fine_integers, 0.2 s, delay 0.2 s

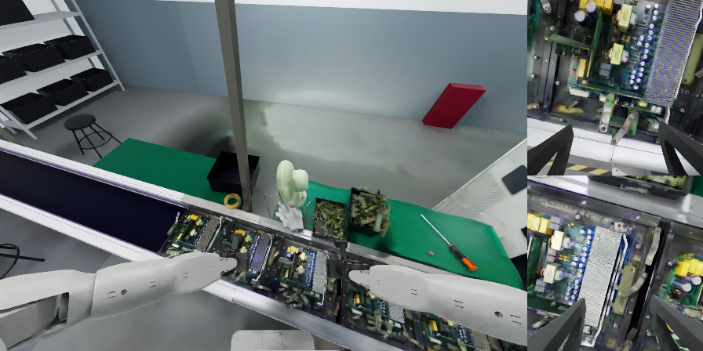R 379 -243 139, 37 -2 -93, -5 -100 0, 60. L 404 170 132, 31 -4 -95, -9 -100 1, 78. Base. Camera 159 58 968, 66 0 -75, 0 -100 0
37910,-24340,13931,30734,-693,5903,5957,40416,17036,13221,30783,-1419,4884,7818,0,0,0

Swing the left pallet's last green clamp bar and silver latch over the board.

37909,-24348,13928,30731,-694,5902,6029,38325,14829,15561,30199,-3294,5740,8010,-1,0,5
